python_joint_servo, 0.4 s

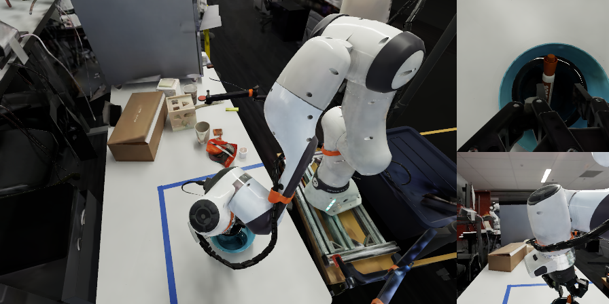R joints 4 9 15 -136 -24 122 -26, 401 74 145, -23 -39 -89, -87 49 2, 32. Camera 469 434 899, -11 -66 -74, -99 17 0
arm.servo_j([0.061, 0.165, 0.269, -2.374, -0.410, 2.132, -0.445])
arm.gripper.move(0.032)

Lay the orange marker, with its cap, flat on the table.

arm.servo_j([0.044, 0.233, 0.240, -2.433, -0.490, 2.273, -0.393])
